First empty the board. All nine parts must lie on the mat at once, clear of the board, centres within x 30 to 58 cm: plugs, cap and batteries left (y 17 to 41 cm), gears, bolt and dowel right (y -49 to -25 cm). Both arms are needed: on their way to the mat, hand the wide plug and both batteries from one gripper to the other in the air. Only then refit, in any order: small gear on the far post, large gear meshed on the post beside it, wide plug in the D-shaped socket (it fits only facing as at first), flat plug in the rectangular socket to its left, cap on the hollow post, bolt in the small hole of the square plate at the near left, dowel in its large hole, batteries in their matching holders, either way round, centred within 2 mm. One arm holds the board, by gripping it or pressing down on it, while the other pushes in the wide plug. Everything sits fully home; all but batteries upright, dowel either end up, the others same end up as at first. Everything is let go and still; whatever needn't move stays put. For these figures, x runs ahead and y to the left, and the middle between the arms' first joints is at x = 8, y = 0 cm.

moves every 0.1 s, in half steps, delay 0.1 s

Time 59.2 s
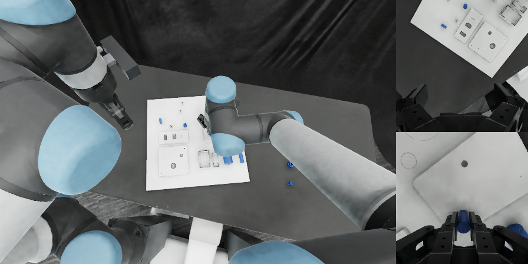C567 R508681323500600499586500448015 L444612310498600501563502422085

R500482503
R500478503
R500468503
R500460503
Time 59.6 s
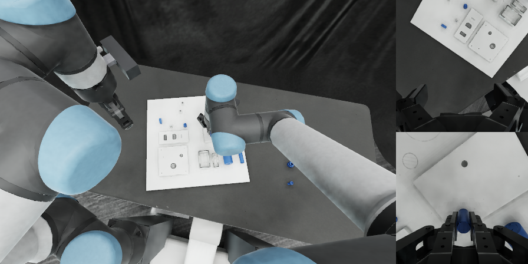C567 R508679323500600499586500448015 L444612310498600501563502422085

R500434503
R500412503
R508404499
R515404497
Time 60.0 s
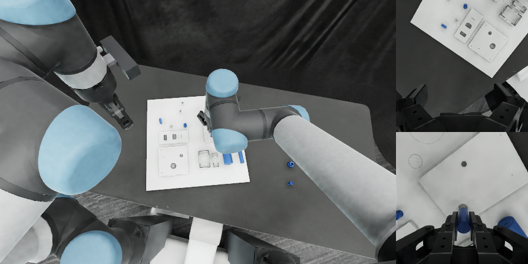C567 R508673323500600499586499448015 L444612310498600501563502422085

R526416493
R533428491
R529450492
R522466497
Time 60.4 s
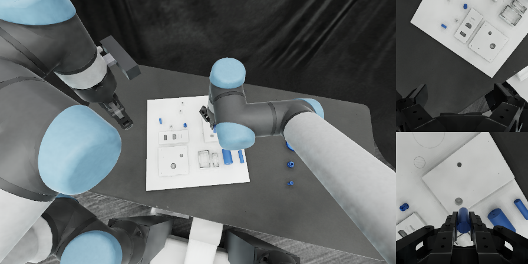C567 R511663322500600499586499449015 L444612310498600501563502422085

R514480501
R509488502
R505492504
R505494504
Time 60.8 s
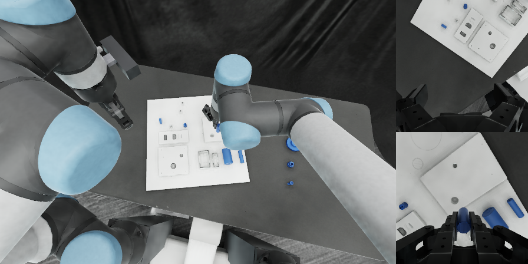C567 R512660321500600499586500449015 L444612310498600501563502422085

R502496504
R502496504
hold
hold
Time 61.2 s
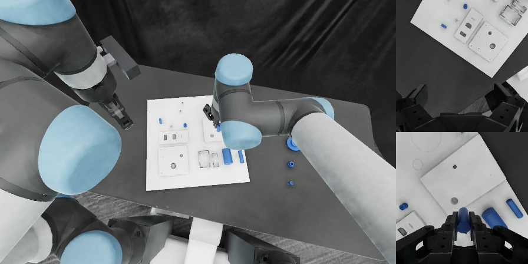C567 R513660321500600499586500448015 L444612310498600501563502422085

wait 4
R511504499
R544510499
R595518499
R653530491
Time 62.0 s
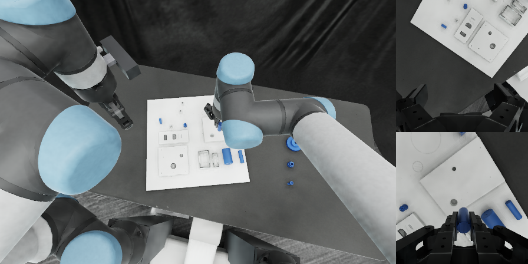C567 R515660322500600500586500448015 L444612310498600501563502422085

R708540479
R751550457
R706542459
R722546436
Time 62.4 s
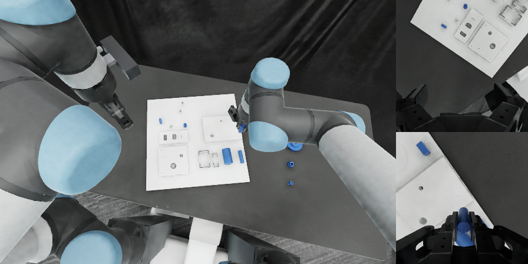C567 R537664320500600500586500448015 L444612310498600501563502422085

R730550410
R682542422
R692546397
R691550376
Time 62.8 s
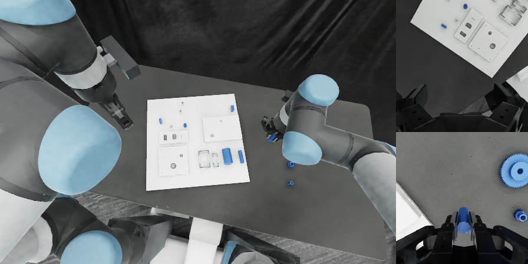C567 R563669313500600500586500448015 L444612310498600501563502422085

R692552354
R680552341
R652548345
R617542363
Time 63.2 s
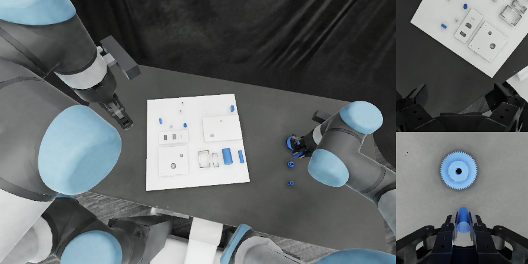C567 R586674297500600500586500448015 L444612310498600501563502422085

R580532393
R549522429
R525514456
R510510477
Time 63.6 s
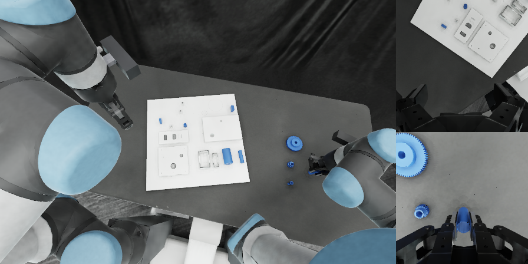C567 R598678284500600500586500448015 L444612310498600501563502422085

R503506487
R498504493
R497504495
R498504496
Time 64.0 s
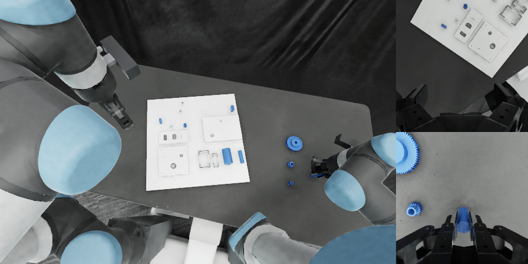C567 R600679282500600500586500448015 L444612310498600501563502422085

R497502498
hold
hold
hold
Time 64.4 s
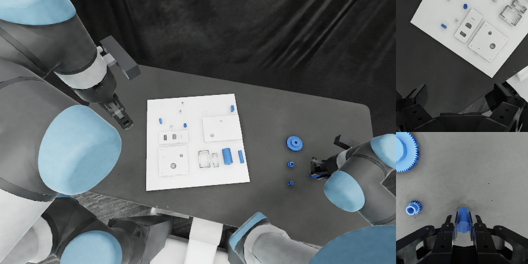C567 R599679281500600500586500448015 L444612310498600501563502422085

hold
R500502500
R500504500
R500506500
R500508500
R500510500
R500510500
R500510500
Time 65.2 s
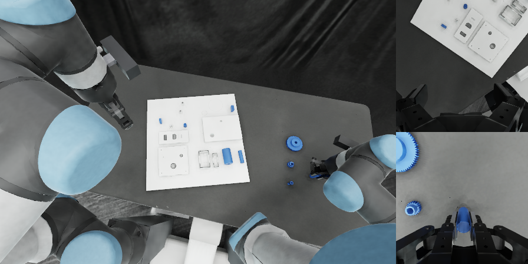C567 R599680281500600500586500448015 L444612310498600501563502422085

R500510500
R500510500
R500510500
R500512500
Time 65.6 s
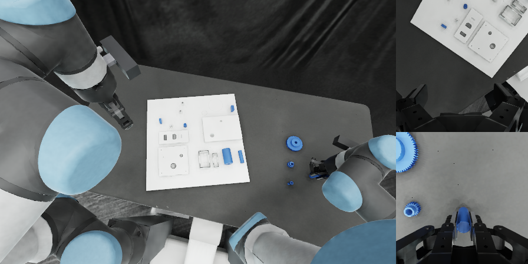C567 R599681281500600500586500448015 L444612310498600501563502422085

R500512500
R498510499
R498508499
R498508499
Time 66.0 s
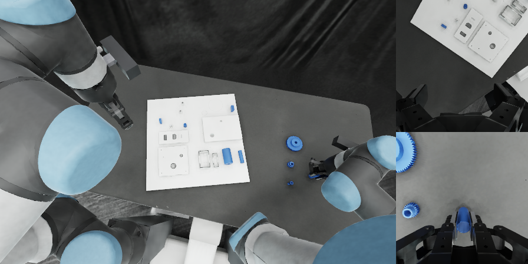C567 R599682281500600500586500448015 L444612310498600501563502422085

R500506500
R500506500
R500506500
hold
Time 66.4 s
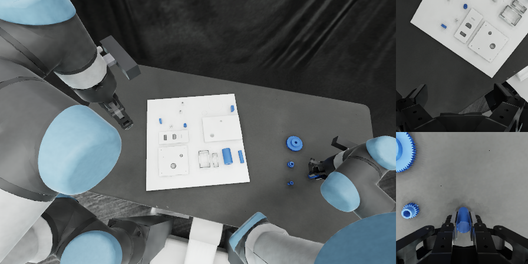C567 R599682281500600500586500448015 L444612310498600501563502422085

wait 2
R500500500
hold
R500498500
hold
R500498500500500500516
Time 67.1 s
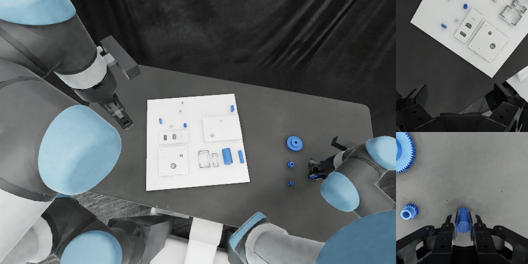C567 R599683282500600500586500448015 L444612310498600501563502422085

R500498500500500500516
R500498500500500500516
R500496500500500500516
R500496500500500500513
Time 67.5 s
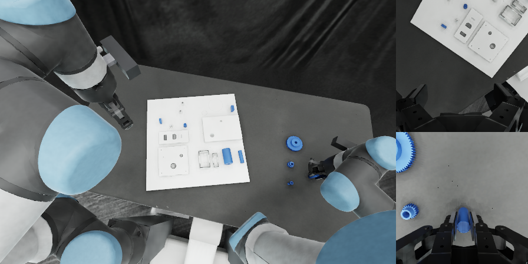C567 R599683282500600500586500448024 L444612310498600501563502422085

hold
R500488500
R500478500
R502460501490488503500
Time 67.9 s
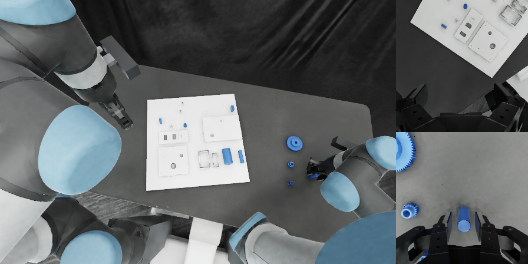C567 R599682281500600499586500448031 L444612310498600501563502422085

R502444501482476504500
R497438508472464506500
R490434513467456507500
R484442520463452509500
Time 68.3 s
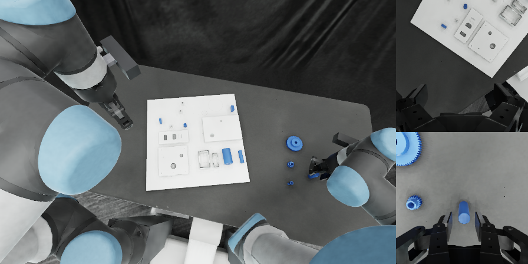C567 R599677281498600493589498455031 L444612310498600501563502422085

R479448527461450507500
R483464522469462506500
R486476517479474504500
R493486512489484501500
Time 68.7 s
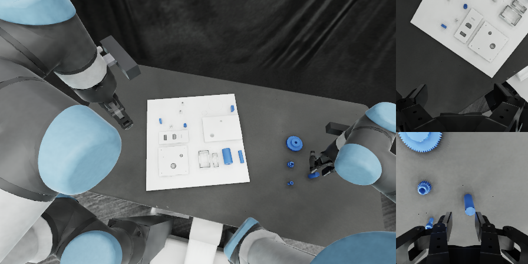C567 R597671283498597477596496473031 L444612310498600501563502422085

R497492508494492501500
R501496506
R502498504
hold
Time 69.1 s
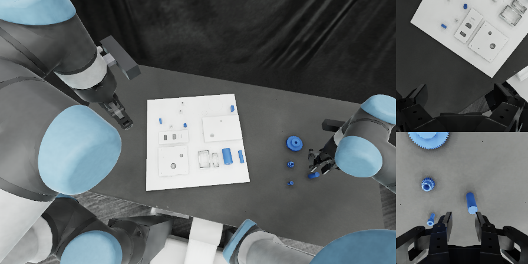C567 R596670284498596474597496478031 L444612310498600501563502422085

hold
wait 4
L507506508
L526526526500494500500
L552558554500490500500
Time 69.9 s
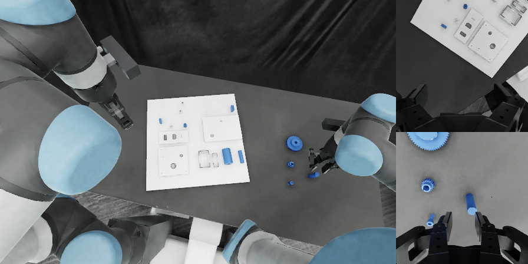C567 R596670285499596474598496479031 L444613310498600501563502422085

L582598580500482500500
L608640601498476499500
L628680612500472497500
L602652586500476497500
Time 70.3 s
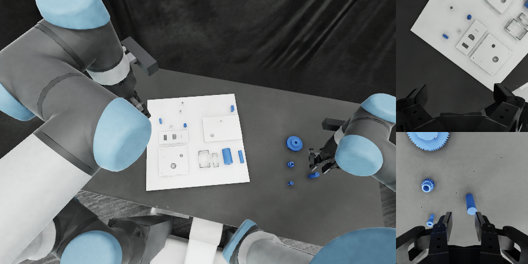C567 R596670285499596474598496479031 L451620317498600501567502426085

L607674580500474497500
L606692572498472499500
L610716564498470499500
L604728552498468499500
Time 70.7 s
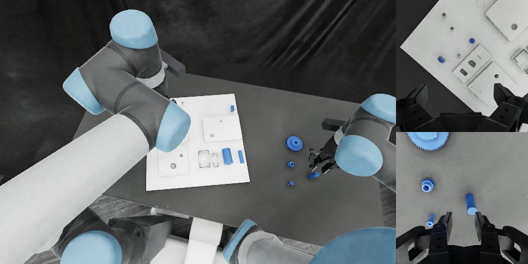C567 R596670285498596474598496479031 L466643330499600501576501435085

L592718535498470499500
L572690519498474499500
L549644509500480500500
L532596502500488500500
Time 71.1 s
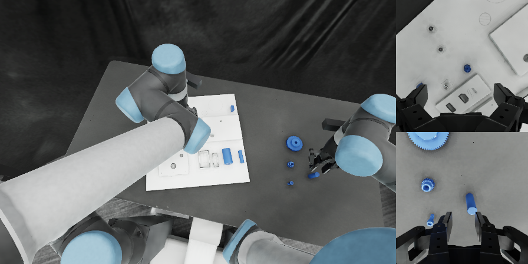C567 R596670285498596474598496478031 L478669335500600500583500445085

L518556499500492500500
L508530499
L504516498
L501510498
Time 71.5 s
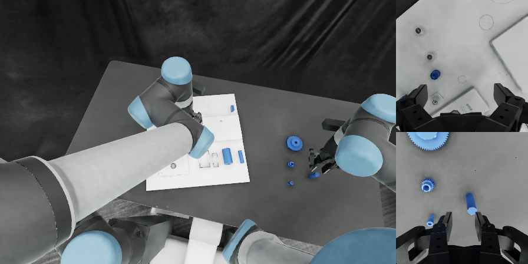C567 R596670285498596474598496478031 L481677336500600500586500448085

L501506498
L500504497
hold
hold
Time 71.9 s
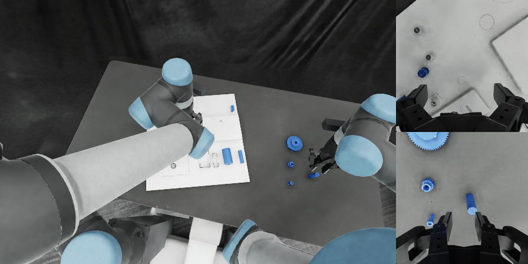C567 R596670285498596474598496478031 L481678336500600500586500449085

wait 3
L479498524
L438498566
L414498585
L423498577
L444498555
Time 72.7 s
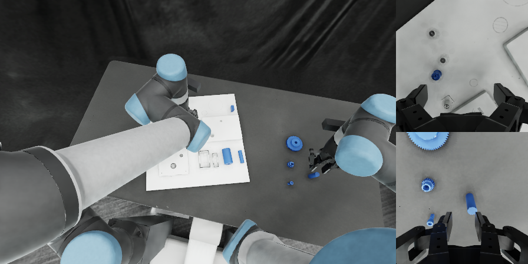C567 R596670285498596474598496478031 L476678341500600500586500449085

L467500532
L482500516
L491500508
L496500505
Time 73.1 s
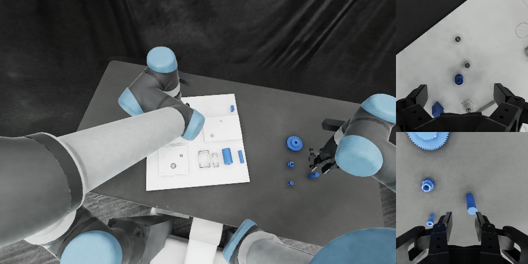C567 R596670285498596474598496478031 L470678346500600500586500449085

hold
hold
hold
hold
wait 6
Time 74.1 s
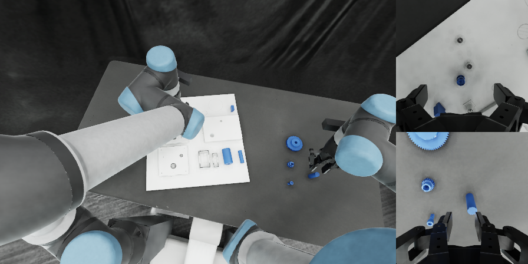C567 R596670285498596474598496478031 L470678346500600500586500449085

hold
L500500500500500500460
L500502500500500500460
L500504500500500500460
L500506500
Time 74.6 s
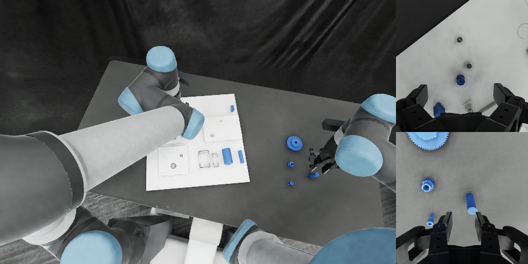C567 R596670285498596474598496478031 L470678346500600500586500449077

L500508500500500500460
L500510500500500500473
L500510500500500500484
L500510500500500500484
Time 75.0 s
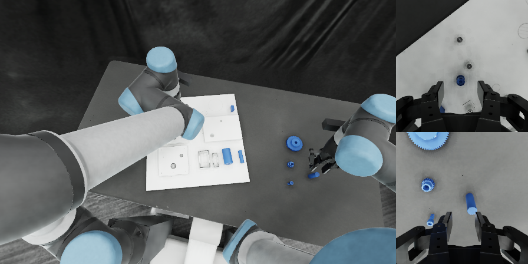C567 R596670285498596474598496478031 L470679346500600500586500449045

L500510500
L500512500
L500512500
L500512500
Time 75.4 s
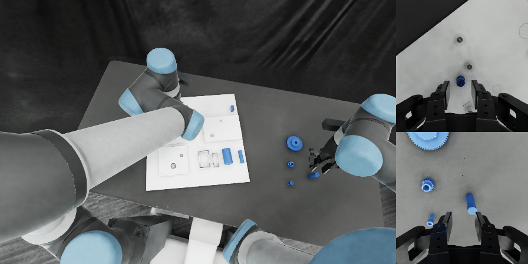C567 R596670285498596474598496478031 L470680346500600500586500449029

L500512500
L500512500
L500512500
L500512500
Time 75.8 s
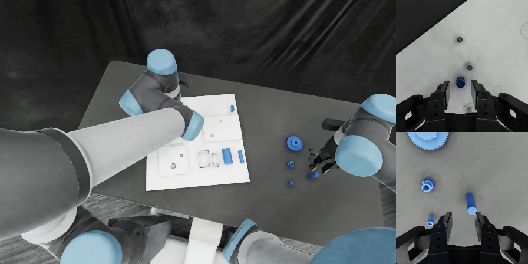C567 R596670285498596474598496478031 L470681346500600500586500449029

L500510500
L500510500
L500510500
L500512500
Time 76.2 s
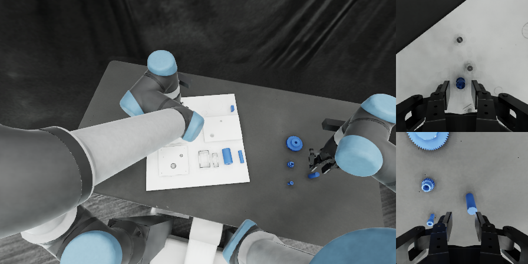C567 R596670285498596474598496478031 L470682346500600500586500449029

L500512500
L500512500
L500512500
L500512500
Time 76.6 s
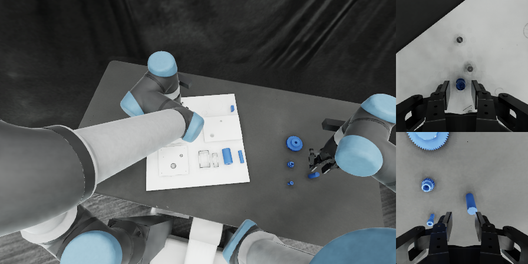C567 R596670285498596474598496478031 L470683346500600500586500449029

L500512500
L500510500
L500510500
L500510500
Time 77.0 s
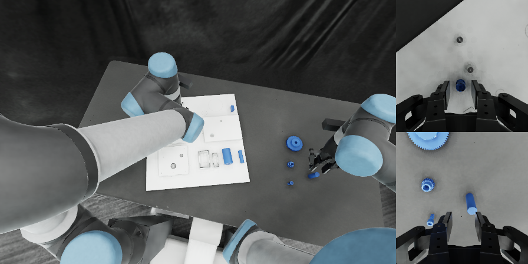C567 R596670285498596474598496478031 L470684346500600500586500449029

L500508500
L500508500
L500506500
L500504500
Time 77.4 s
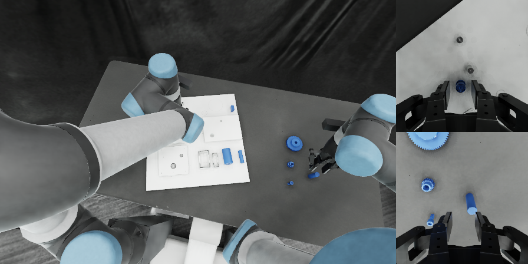C567 R596670285498596474598496478031 L470685346500600500586500449029

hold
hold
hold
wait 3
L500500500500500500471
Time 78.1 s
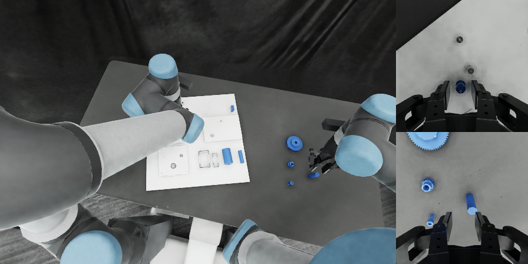C567 R596670285498596474598496478031 L470685346500600500586500449029

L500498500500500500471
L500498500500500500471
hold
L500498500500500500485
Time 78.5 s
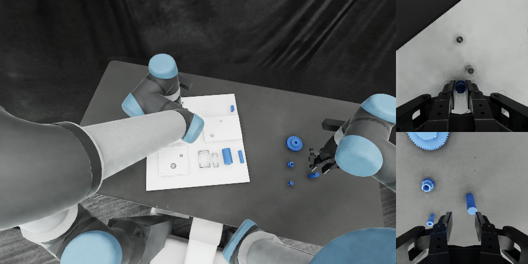C567 R596670285498596474598496478031 L470685346500600500586500449013

L500498500500500500488
L500488500500500500488
L500478500500500500488
L500456500
L500440500
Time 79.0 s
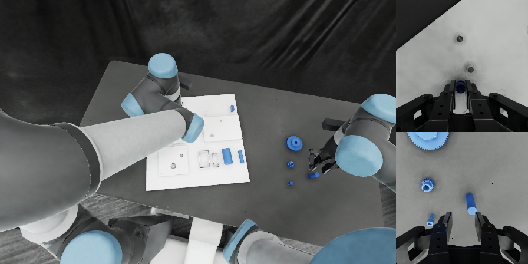C567 R596670285498596474598496478031 L470684346500600500586500449012

L493432499
L485430496
L476438491
L469446488
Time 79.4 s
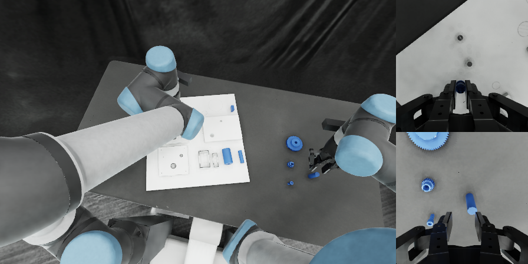C567 R596670285498596474598496478031 L469677346500600500586500449012

L472462490
L478476493
L487486494
L491494498
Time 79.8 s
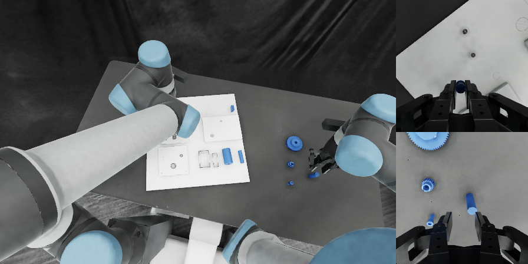C567 R596670285498596474598496478031 L466672344500600500586500449012

L494498498
hold
hold
hold
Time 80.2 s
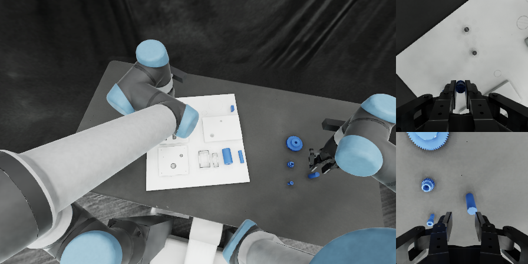C567 R596670285498596474598496478031 L466671344500600500586500449012

hold
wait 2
L455516490
L352550452
L260580404
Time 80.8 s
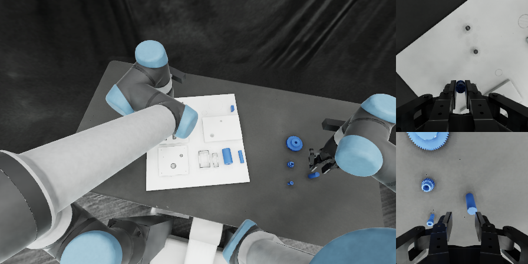C567 R596670285498596474598496478031 L464672344500600500586500449012

L282572408
L295566398
L363544425
L415526450
